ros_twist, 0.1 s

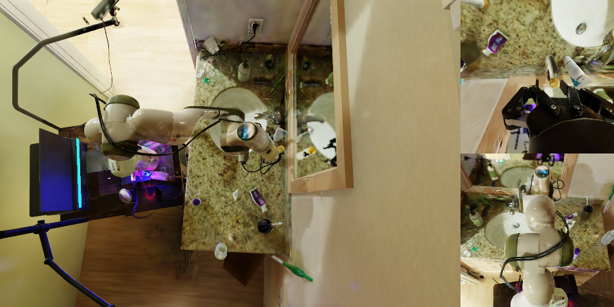R 684 -116 226, 41 -10 -91, 26 96 1, 58. Camera 452 -299 1311, 3 19 -98, 99 -16 0

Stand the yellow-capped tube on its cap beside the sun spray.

twist: {linear: {x: -0.156, y: -0.105, z: -0.016}, angular: {x: 0.06, y: 0.00, z: -1.11}}
gripper: {position: 0.058}
